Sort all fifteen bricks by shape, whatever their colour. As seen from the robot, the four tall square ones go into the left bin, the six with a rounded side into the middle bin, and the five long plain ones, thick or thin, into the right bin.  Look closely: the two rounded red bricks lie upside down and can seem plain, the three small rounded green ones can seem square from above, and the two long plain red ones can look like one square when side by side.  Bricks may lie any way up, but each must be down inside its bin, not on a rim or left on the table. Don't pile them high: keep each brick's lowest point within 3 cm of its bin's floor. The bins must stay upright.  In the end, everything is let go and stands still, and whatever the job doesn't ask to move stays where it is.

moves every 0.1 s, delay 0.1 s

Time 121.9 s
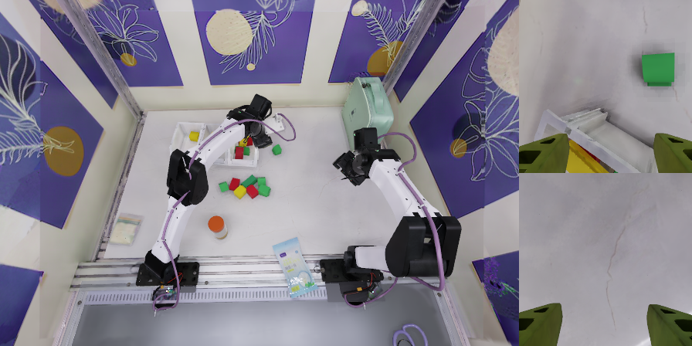C560 R575691359500591541571528436050 L505694401528585544534534413050

L520506498500489496500
L513497503502491497500
L512495506503491497500
L512494506504492497500
L512495504504493498500
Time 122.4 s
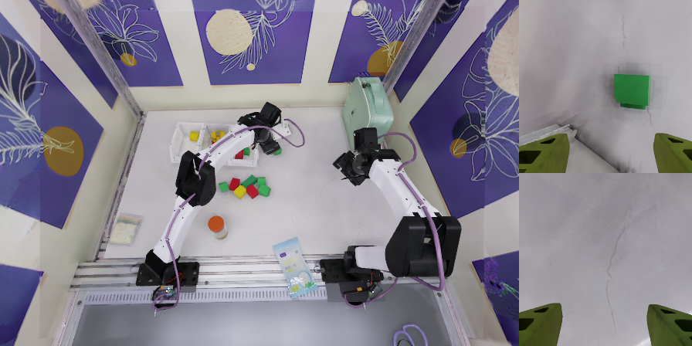C560 R575691359500591541571528436050 L511700399528586542541529414050

L513496502503494498500
L513496503503494498500
L512495504504494498500
L510494504504494498500
L510494504504494499500
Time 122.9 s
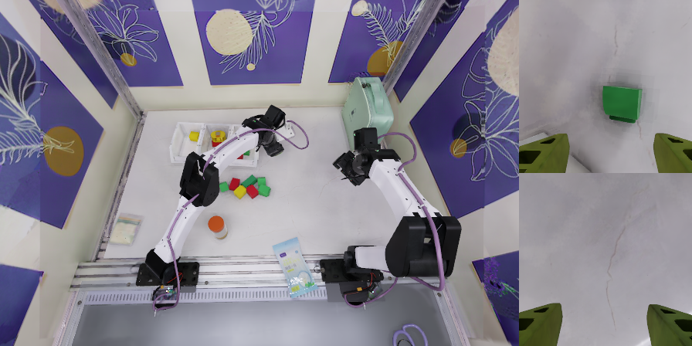C560 R575691359500591541571528436050 L515702398528586542544528414050

L508493505504495499500
L506492505504495499500
L504491504504496500500
L503490504504496500500
L503490504504496500500
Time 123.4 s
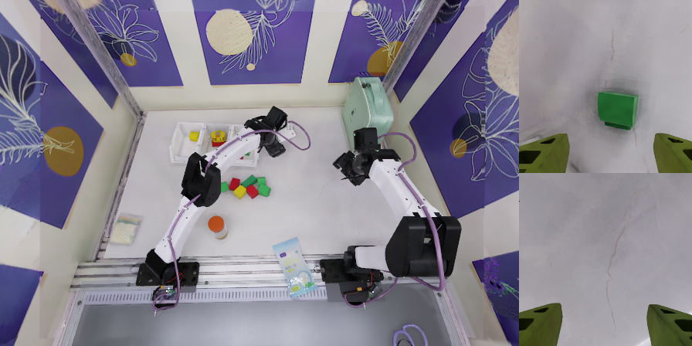C560 R575691359500591541571528436050 L516703398528586542545527415050

L503490504504496500500
L503491504503497499500
L502494503502498500500
L500498502
hold
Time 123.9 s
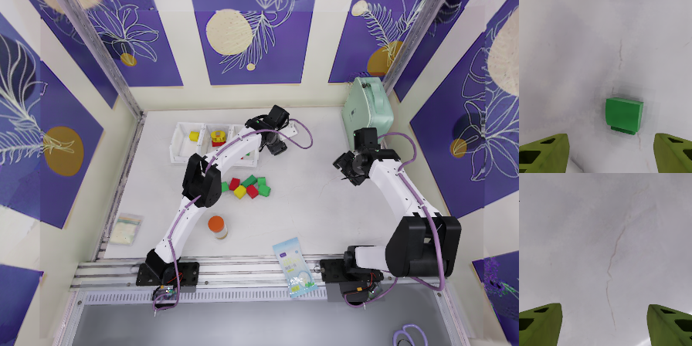C560 R575691359500591541571528436050 L517700399528584547548530417050

L498503498
L499503498
L499503498
L499503498
L499502498
L499501498
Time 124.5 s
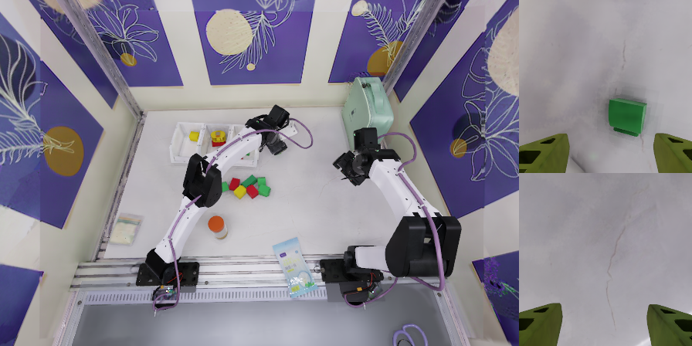C560 R575691359500591541571528436050 L517701400527584547548530418050

hold
hold
hold
L504509506502501498500
L508517513503502497500
L508528514503502497500
